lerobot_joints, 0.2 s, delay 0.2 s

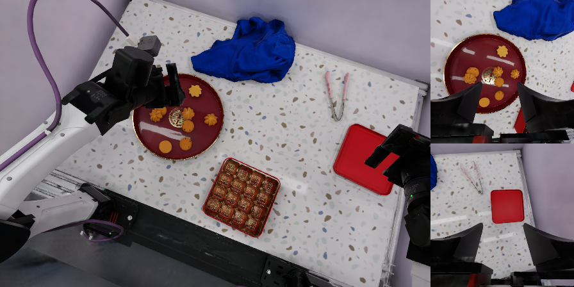R joints -1 76 77 -40 13 0, 362 -348 262, 75 -24 -61, -19 -97 15, 89. L joints -14 82 64 -32 -6 -32, 360 214 160, 65 -6 -76, 25 -92 29, 76. Camera 153 0 757, 20 8 -98, 35 -94 0
{"right_j1.pos": -0.6, "right_j2.pos": 75.6, "right_j3.pos": 76.6, "right_j4.pos": -40.0, "right_j5.pos": 13.3, "right_j6.pos": -0.1, "right_grip.pos": 100, "left_j1.pos": -13.8, "left_j2.pos": 81.6, "left_j3.pos": 64.3, "left_j4.pos": -32.1, "left_j5.pos": -5.8, "left_j6.pos": -32.4, "left_grip.pos": 85}

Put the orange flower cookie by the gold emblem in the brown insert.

{"right_j1.pos": -0.6, "right_j2.pos": 75.6, "right_j3.pos": 76.6, "right_j4.pos": -40.0, "right_j5.pos": 13.3, "right_j6.pos": -0.1, "right_grip.pos": 100, "left_j1.pos": -16.2, "left_j2.pos": 112.3, "left_j3.pos": 91.2, "left_j4.pos": -59.2, "left_j5.pos": -5.1, "left_j6.pos": -39.9, "left_grip.pos": 69}
